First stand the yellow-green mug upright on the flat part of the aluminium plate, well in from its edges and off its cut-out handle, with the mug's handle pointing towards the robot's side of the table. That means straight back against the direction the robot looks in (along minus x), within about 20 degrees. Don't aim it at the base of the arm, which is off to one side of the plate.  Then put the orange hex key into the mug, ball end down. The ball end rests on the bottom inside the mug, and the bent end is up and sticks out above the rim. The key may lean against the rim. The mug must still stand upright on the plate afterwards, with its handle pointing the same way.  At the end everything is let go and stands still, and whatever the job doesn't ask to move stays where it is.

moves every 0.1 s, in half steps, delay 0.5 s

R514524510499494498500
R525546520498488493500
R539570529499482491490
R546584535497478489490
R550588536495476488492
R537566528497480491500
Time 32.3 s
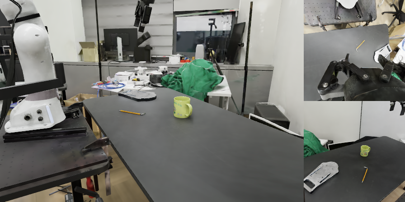C519 R483500479470594518473473593088e386423446

R538564526497480491494
R540564525495480488494
R546572527496478486495
R537560522495480488500
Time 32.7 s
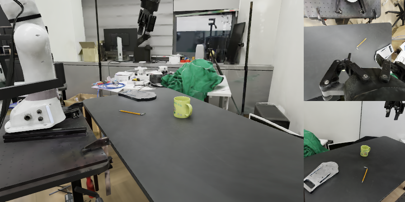C519 R488509483472595516466475591077e390423448

R537564522495480488493
R541566523495478488493
R546574527496476486495
R537560522495480490500
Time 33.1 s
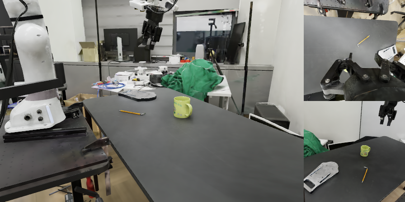C519 R493519488475596513457477587071e396424452

R539564522495480490495
R542566526495478488494
R549572530496476486494
R541558523495480488500
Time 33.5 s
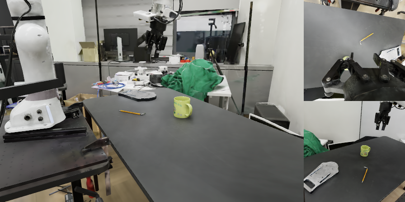C519 R499529492479597510449480583064e402425455

R542562526495480490494
R548564527495478488494
R555570532496476486495
R549556525495480490500
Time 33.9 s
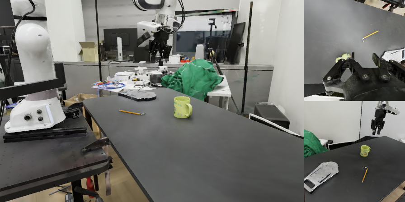C519 R504539496483598508440483579059e408427459

R550560528495480490494
R553562531495478488494
R557566532496478486495
R550558528495480490500
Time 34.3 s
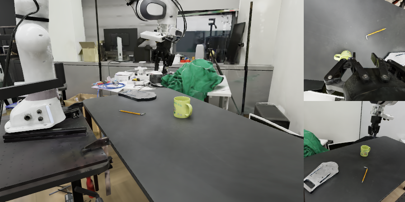C519 R508549499487599505433487573052e414429463

R546552527495482490494
R545544524497484491494
R541538523497484491495
R536532519498486493500
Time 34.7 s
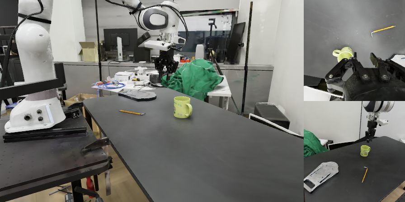C519 R514558503491600503426491567046e420433467

R533526516498488493500
R529522513497490495500
R528518513497490495500
R526516512497490495500
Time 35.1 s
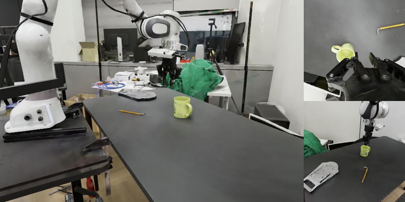C519 R518567507495600501422495562040e426437471

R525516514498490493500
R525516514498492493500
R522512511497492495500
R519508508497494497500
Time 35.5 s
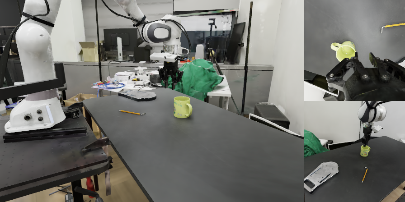C519 R521571508497600501419497559040e429440473

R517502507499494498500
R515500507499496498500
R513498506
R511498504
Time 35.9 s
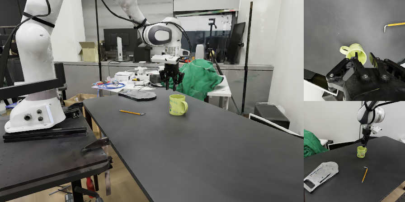C519 R522573509498600500418498557040e431441474

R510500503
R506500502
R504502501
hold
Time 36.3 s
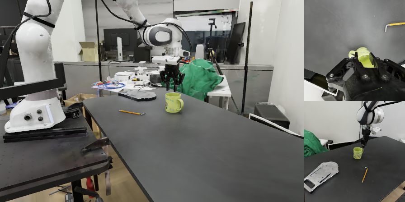C519 R523574510498600500417499556040e431442475

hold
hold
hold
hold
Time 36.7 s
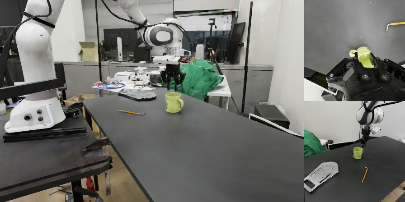C519 R524574510499600500416500555040e432443475

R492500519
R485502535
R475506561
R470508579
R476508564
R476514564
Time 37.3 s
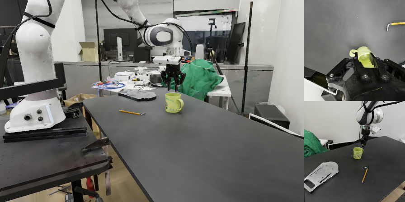C519 R525574511499600500416500555040e432443476

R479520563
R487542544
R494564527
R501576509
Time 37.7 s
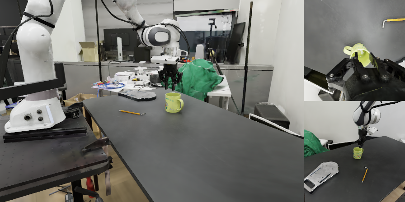C519 R521575519499600500415499553040e431443478

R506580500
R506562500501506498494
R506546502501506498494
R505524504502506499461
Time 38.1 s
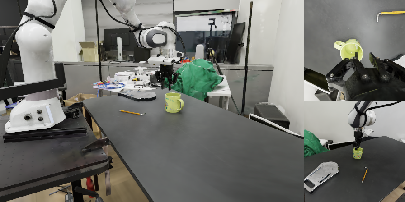C519 R517578528499600500415499553040e431445482

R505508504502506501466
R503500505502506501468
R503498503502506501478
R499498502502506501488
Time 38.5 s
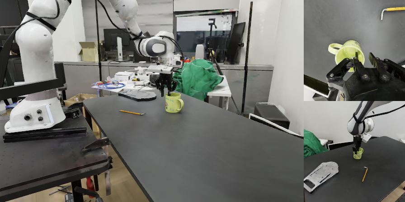C519 R517589528500600499415500553036e435450485

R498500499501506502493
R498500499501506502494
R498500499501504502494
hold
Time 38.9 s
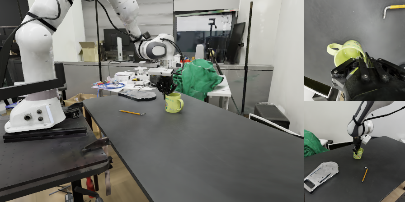C519 R518591528500600499415501553009e436451486

hold
hold
R496500499
R496488499
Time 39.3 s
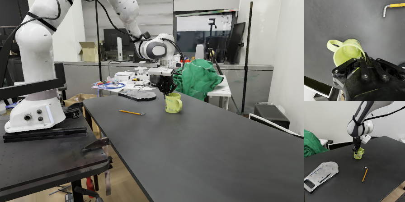C519 R518591529500600499416501554006e436452486

R496476499
R496454499
R498432499
R499414502
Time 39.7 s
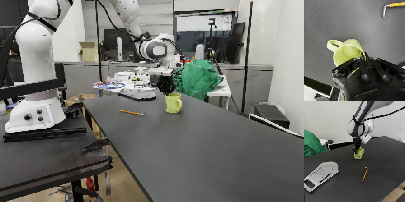C519 R518591529500600500416500555006e436451485

R499402502
R498420499
R497440497
R495462494
R496476493
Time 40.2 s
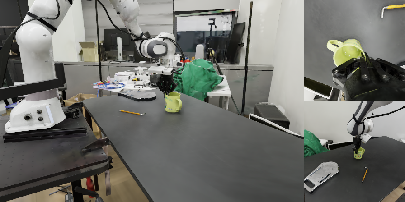C519 R518589528498600499416499555006e436451485

R496478493
R496478493
R496478493
R496482493
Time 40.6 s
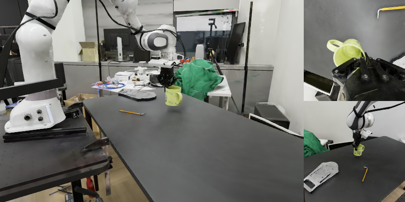C519 R518580530498600500416498555006e433447483

R494488494
R495494496
hold
hold
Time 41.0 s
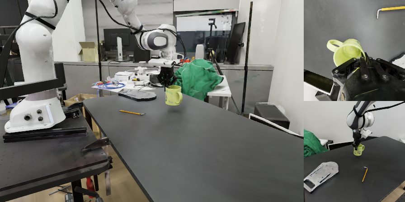C519 R518579529498600500416499555006e433446482

R502504501
R504504501
R504502501
R504502501
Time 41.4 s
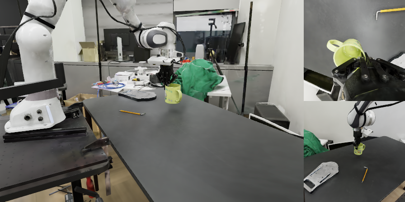C519 R517577529499600500417499555006e431445481

R504502501
R504502501
R504502501
R504502501
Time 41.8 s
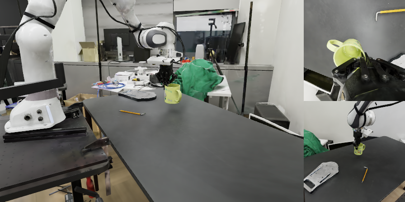C519 R517577528499600500416499555006e431445482

R495502522501510498494
R486502540501518498494
R474500565501530498494
R467500582501538498494
R474500571501532498494
R477500575501536498494
R478500577500540500494
R487502563500534500494
R483506570501536502494
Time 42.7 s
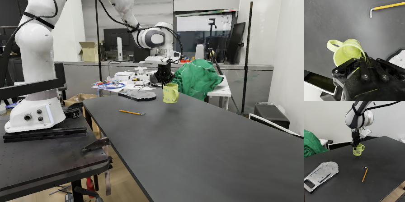C519 R514577533499600499422500563006e429445484

R477508575501540502494
R483508562501534502494
R478508571501538504494
R474508578501542504494
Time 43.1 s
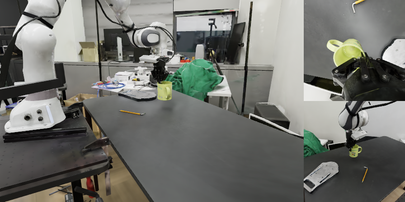C519 R508576544500600499435501576006e426445488

R480508565501534504494
R475510574503538505494
R473512582503542505494
R480512565503534505494
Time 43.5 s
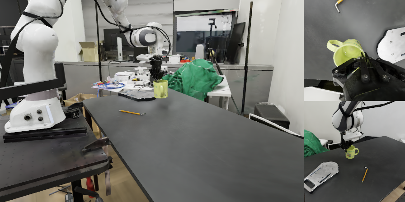C519 R504576554502600499450501586006e424446492

R476512572502538507494
R472514577502544507494
R481512561500534506494
R476514570501536504494
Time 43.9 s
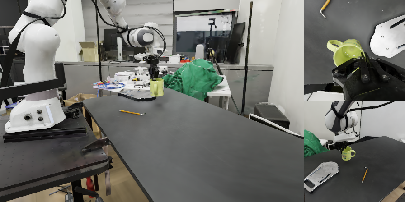C519 R500575563502600499466502594006e422448496

R472516577503542505494
R465518588502550507494
R461520595502554507494
R460522596500554506494
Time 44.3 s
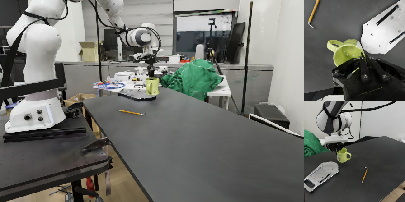C519 R495575572502600499485501599006e420450501

R460522596500554506494
R474520570500538506494
R478522564502536507494
R480522557502534507494
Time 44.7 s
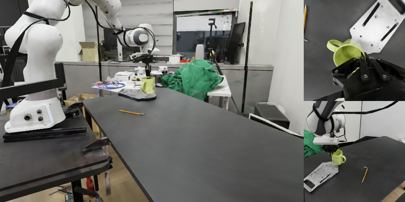C519 R491576582502600500506500600006e418453505

R481522555502534507494
R485520543500524506494
R486528533500518506494
R490536524500512506494
